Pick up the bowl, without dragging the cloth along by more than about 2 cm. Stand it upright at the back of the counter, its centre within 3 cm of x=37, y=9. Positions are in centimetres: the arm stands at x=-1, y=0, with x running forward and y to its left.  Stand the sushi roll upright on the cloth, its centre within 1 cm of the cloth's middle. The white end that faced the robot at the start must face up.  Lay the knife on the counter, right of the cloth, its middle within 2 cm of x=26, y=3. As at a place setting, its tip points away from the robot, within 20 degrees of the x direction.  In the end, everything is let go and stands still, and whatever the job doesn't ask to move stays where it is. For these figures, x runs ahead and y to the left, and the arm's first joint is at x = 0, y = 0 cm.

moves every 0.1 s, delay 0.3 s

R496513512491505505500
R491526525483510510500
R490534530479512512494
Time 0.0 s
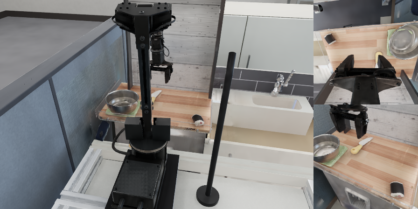C533 R502594431506600498404506529056

R491535529479512512494
R493531526482511511494
R494528524484510509500
R496520518488508507500
R497516514492505506500
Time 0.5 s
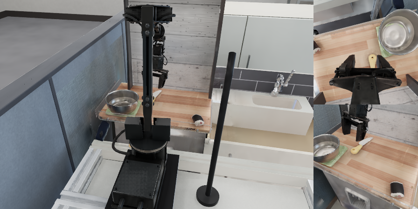C533 R497606442487594469410501544051

R500508508496503503500
R501504503
hold
hold
hold
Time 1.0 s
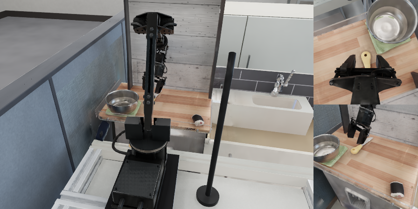C533 R496614448475586456415502553049

hold
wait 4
R498502500500493501500
R495505500501486500500
R495510500501485499506
R494513500501485499506
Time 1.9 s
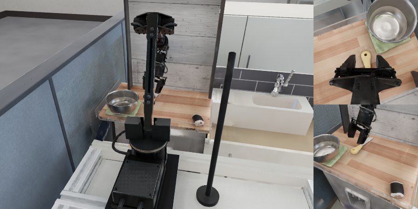C533 R496614449475586457415501552049

R494519499500489499505
R497523500500494499500
R499520500500496499500
R499516499
R499509499500498499460
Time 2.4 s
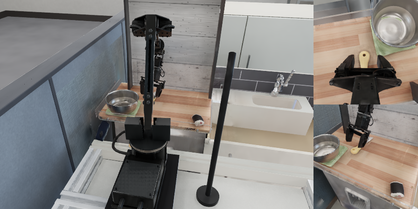C533 R494620449481586453407499537054

R499503499500498499460
R499501500501498499460
R498501500501497499477
R498501500500497499477
R499501500500498499477
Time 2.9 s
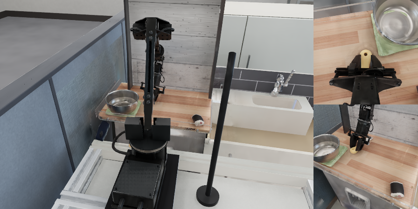C533 R495625449481586453407500537024

R500492500
R500482501501500499490
R501477501
R501474501
R502485501
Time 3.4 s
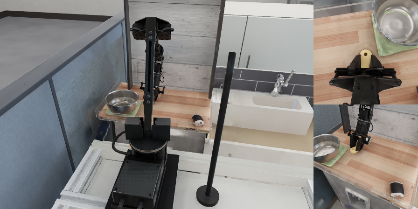C533 R495624449482586453407500536024

R501494501
R501498500
R501498500
R501498500
hold
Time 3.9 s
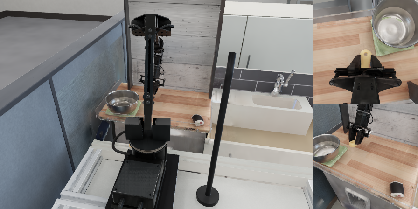C533 R495617449482587454406499535024

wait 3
R503501485500499500490
R507502470499496500490
R508501471499496500490
R507502472500496500490
R510503469500496500490
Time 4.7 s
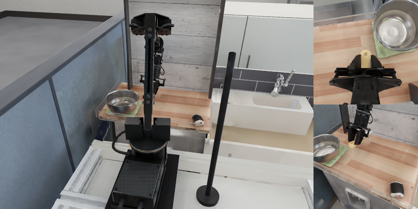C533 R495617446484587453406501534024

R509502472500496500490
R507505477500497500490
R506508481500497500490
R506508483
R505507486501498501490
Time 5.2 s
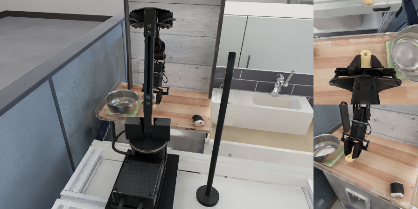C533 R498618431488586451403502526024

R504506489
R503506494
R502508498
R501509499
R501510498
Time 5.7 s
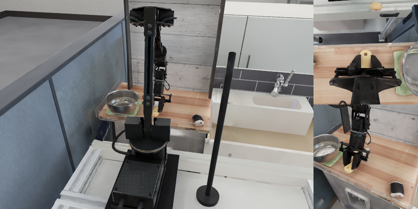C533 R500621425490586450403501523024

R501510497
R501507497
R501504498
R501503499
R501503499
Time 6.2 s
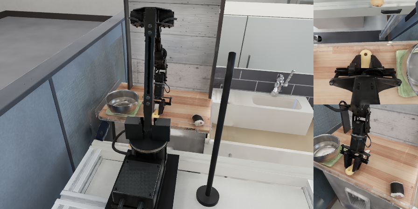C533 R500624425490587452403501523024

R501503498
R501503498
R501502499
hold
hold
hold
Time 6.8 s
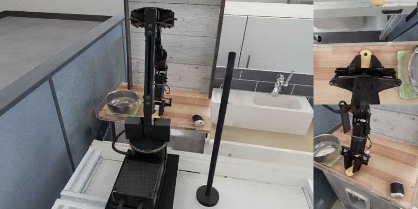C533 R500624425490587451403501522024

hold
R500500500500500500517
R500500500500500500517
R500500500500500500514
hold
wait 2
